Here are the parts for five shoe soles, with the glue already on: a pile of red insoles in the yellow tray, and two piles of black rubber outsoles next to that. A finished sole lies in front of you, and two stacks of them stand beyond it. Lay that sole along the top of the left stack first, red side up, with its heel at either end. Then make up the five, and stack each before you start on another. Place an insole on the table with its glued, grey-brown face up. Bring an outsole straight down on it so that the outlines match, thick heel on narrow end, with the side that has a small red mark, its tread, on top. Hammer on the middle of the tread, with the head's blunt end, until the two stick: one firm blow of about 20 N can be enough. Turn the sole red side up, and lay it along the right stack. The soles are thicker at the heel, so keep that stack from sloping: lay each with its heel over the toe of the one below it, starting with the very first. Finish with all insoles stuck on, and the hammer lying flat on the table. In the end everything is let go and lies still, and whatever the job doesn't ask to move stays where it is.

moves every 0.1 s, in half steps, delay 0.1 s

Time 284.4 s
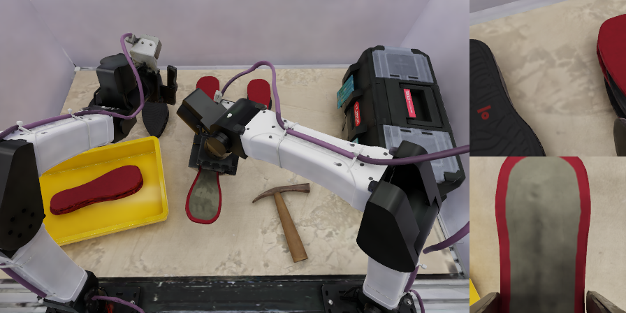C561 R482648317484591538598520492052 L446632383515534593598508481089

R516566533541504462490 L444556548460460494500
R514566531541502464490 L441550564460456492500
R511564523535500468490 L440548561462458493500
R515548524528502474490 L442554538463462495500
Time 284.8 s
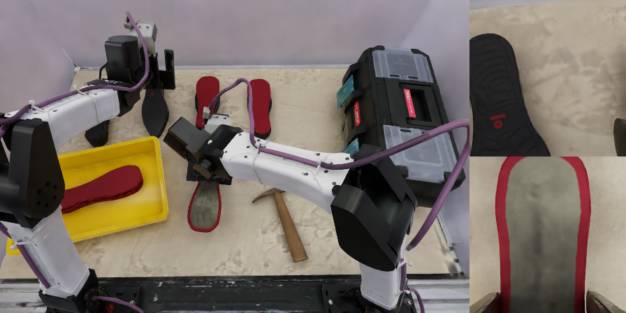C561 R482659318495587549600508495052 L441635394503545589600501496089

R515530529526504482490 L449554524465468496500
R515520529522504487490 L458548517469472497500
R515520523519504488490 L464542512473476499500
R515520518515502488490 L465538509477478500500
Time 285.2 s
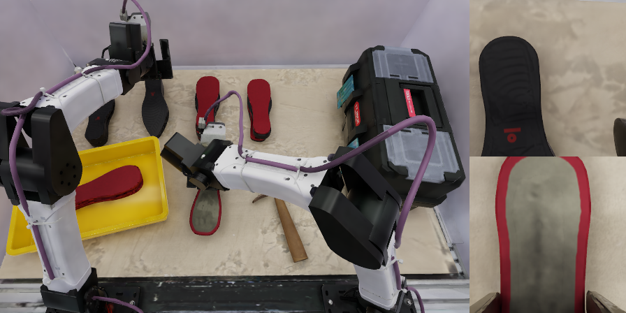C561 R482664319498585553600505495052 L437639399494555583600498508089

R515520516513502488490 L467534503480482501500
R515518516513502488490 L470532502482484502500
R515518516513502488490 L470528502486486503500
R518516515513502488490 L473524503488488504500
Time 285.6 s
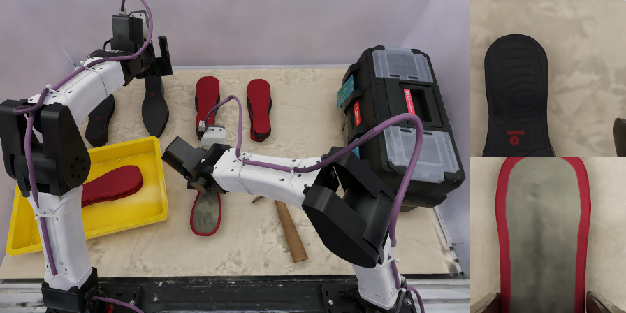C561 R482667320499584554600505495052 L436641401491560580599497513089

R518514515511502487490 L475522499490490505500
R519512513511502487490 L475520498492492505500
R516508514510502489490 L477518498492492505500
R517504512510502489490 L477516500494494504500
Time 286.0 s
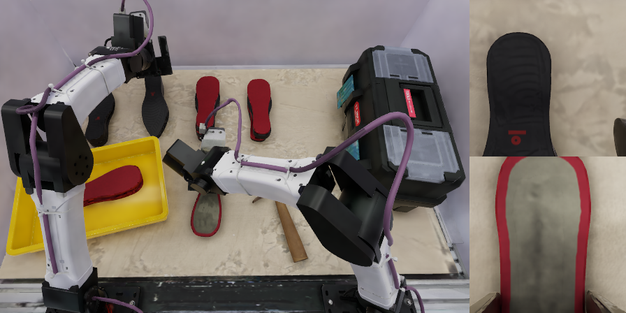C561 R482669320499584554600505495052 L435642400490562578599498515089

R519502513510502489490 L480514501494494504500
R519502511511502487490 L485510499497496503500
R519502511511502487490 L494504500
R519500511511502487490
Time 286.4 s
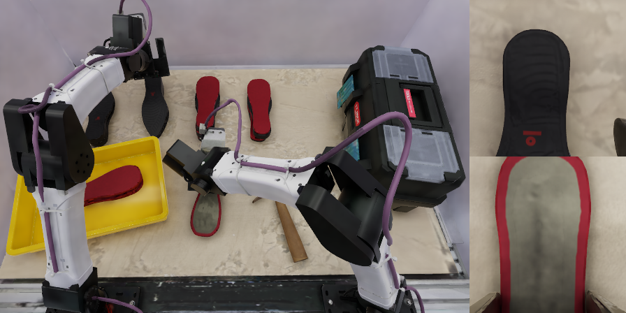C561 R482669320499584555600505495052 L432644400486563576598500518089

R517500511510502489490 L504496501
R514500509508502490490 L504496501
R510500508505502493490 L504496501
R505498504 L504496501
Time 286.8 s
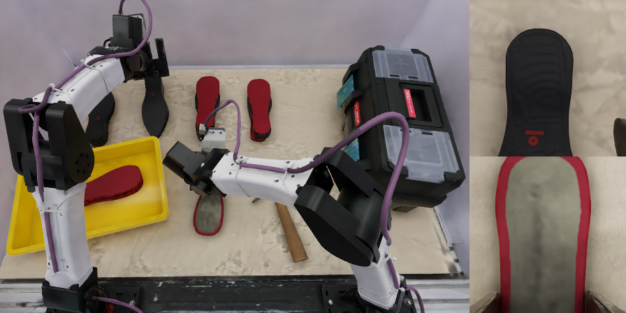C561 R484670321503582558600500494052 L432644400486563576598500518089

L504498501
R498494499 L504496501
R498496499 L504498501
R498496499 L504496501
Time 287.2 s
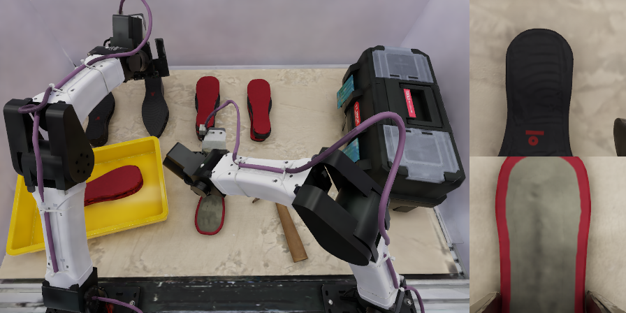C561 R484670321504581558600499494052 L432644400486563576598500518089

R498496499 L504496501
R498496499 L504498501
R496496499
R496494501
R495494502
R493494502
